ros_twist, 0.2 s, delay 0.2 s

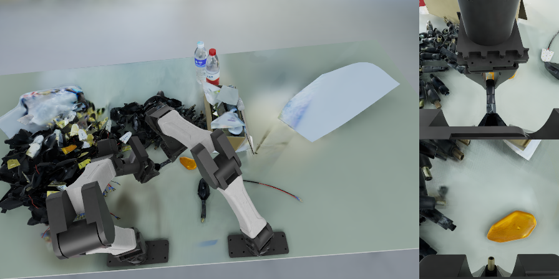R 327 93 43, 7 -13 -99, -85 -53 1, 14. L 288 160 46, 40 -71 -58, -87 -49 0, 48. Camera -97 -44 844, 53 -2 -85, -6 -100 -2

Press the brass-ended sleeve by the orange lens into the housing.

right_twist: {linear: {x: 0.075, y: -0.094, z: -0.025}, angular: {x: -0.37, y: -0.24, z: -0.19}}
right_gripper: {position: 0.000}
left_twist: {linear: {x: -0.027, y: 0.047, z: -0.061}, angular: {x: 0.21, y: 0.28, z: 0.17}}
left_gripper: {position: 0.061}
